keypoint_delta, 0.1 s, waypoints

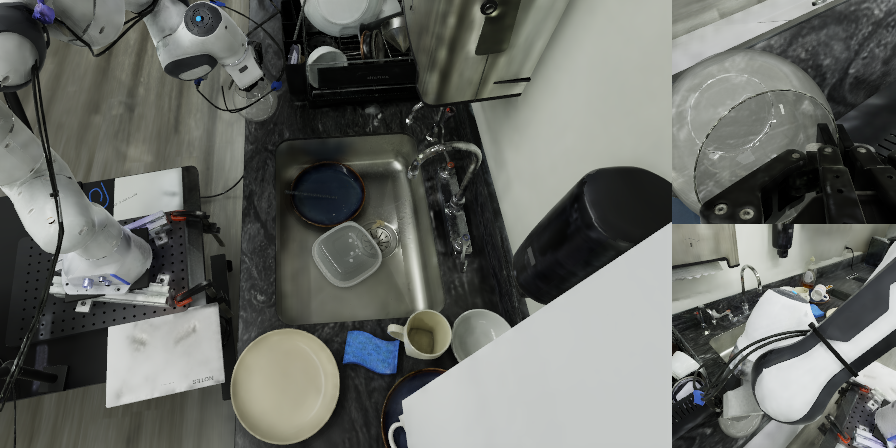R -217 858 884, 14 88 46, 27 -48 83, 6. Camera 974, -1 89 45, 100 1 0

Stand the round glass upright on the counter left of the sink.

R501515506506496508503501498
